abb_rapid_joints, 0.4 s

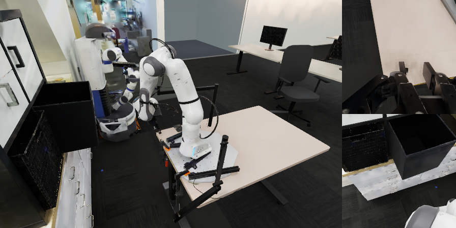R joints -23 22 -34 -151 -12 149 -34, 106 -310 -93, -45 11 -89, 22 98 1, 32. Camera 471 783 791, -33 -78 -53, -92 39 0
MoveAbsJ [-23.3,22.0,-33.6,-151.3,-11.8,149.2,-33.8], vmax, fine, tool0;
g_MoveTo 31.7;

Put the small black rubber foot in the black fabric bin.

MoveAbsJ [-24.9,25.6,-32.8,-150.4,-11.5,152.2,-35.2], vmax, fine, tool0;
